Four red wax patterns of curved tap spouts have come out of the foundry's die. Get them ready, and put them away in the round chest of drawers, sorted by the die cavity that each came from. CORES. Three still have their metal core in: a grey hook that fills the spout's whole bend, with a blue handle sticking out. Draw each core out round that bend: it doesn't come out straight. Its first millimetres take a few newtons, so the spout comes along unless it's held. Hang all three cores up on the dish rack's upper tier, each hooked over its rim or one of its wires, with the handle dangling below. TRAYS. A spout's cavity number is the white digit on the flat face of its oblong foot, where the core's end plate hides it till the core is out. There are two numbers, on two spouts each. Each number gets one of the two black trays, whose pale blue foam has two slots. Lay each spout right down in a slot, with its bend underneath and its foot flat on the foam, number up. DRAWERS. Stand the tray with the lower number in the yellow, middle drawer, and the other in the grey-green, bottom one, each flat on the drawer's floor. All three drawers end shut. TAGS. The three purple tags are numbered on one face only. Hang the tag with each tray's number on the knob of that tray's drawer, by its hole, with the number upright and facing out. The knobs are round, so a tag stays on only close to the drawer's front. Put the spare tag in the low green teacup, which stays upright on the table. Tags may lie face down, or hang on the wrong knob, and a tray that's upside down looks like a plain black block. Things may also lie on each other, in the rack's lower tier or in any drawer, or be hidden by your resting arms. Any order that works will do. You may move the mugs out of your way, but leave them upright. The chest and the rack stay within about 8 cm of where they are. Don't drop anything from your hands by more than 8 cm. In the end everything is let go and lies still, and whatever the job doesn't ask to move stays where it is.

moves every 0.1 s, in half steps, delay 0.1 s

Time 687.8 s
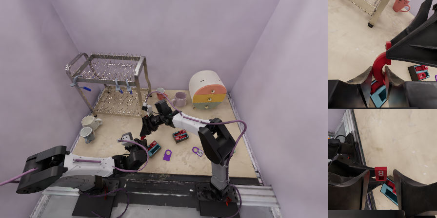C552 R466670342412547495529563572049 L467678334501526596586450513024

R499494504
hold
hold
hold
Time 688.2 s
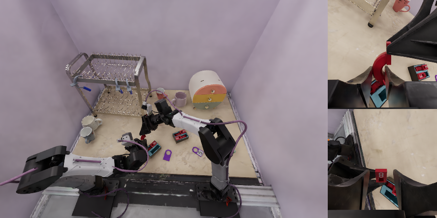C552 R466669343412547496529562573049 L467678334501526596586450513024

R501500498499500502463
R501500498499500502463
R501500498499500502473
R501500498499500502491
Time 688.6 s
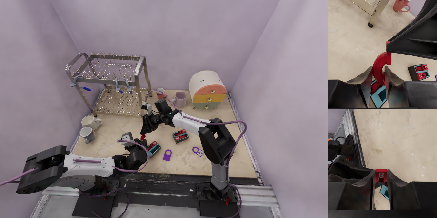C552 R466669343412547496529562573022 L467678334501526596586450513024

R501500498499500502491
R501500498499500502491
hold
hold
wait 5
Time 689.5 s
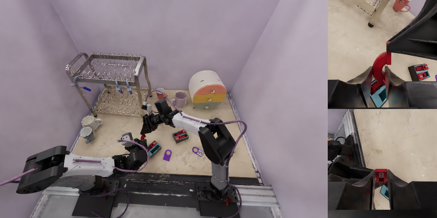C552 R466669343412547496529562573022 L467678334501526596586451513024

hold
hold
L500498500501500498515
L500498500501500498516
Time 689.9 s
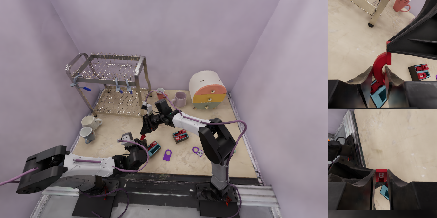C552 R466669343411546496529562573022 L467678334501527596586451513025

L500500500501500498513
R502502497
R502500497 L496504499
R502500497 L496504499
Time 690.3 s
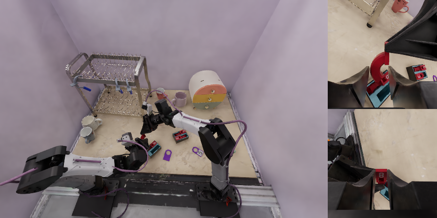C552 R466669343411546496529562573022 L468677334502526597585449512038

L496506499
L495500476
L494494455
L492488437
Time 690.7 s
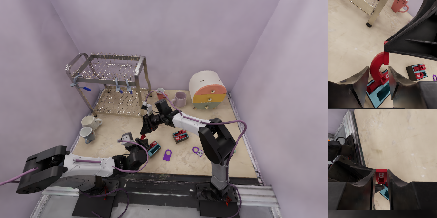C552 R466669343411546496529562573022 L468678333503526596585449511038

L486474435502494501500
L456458462497492508500
L422450487491496518500
L419460504493494520500
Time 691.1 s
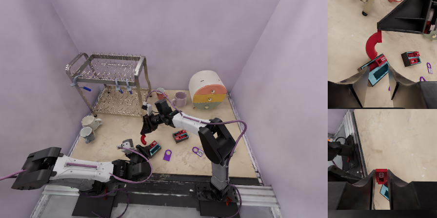C552 R466670343411546496529562573022 L470674323508529595585449509038

R498496489506490492490 L416462515488502526500
R496494482515480486490 L418480513481510538500
R495490484518480486490 L429488512478512539500
R489484482524474485490 L428484519477516538500
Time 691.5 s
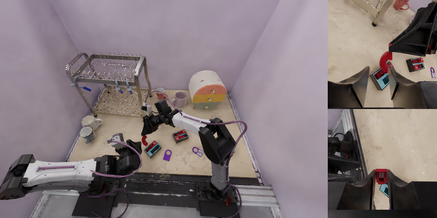C552 R467670341413549493528560575022 L458667325504533594587453513038

R492494477524470481490 L432490527473520542500
R496500482520476480490 L444494528476518539500
R498508483521474478490 L452492534475522536500
R503524482519474474490 L462488541475528534500
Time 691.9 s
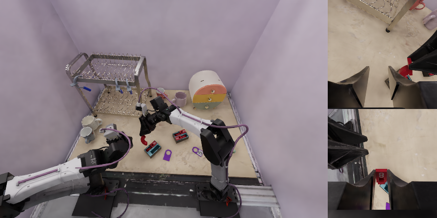C552 R465664338417554487519550584022 L447665331500543590593466516038

R505530484519476474490 L462488547477526530500
R506532482519474474490 L464484555480528527500
R507534480520474473490 L474484558482534524500
R506532485519474474490 L477480560483532520500
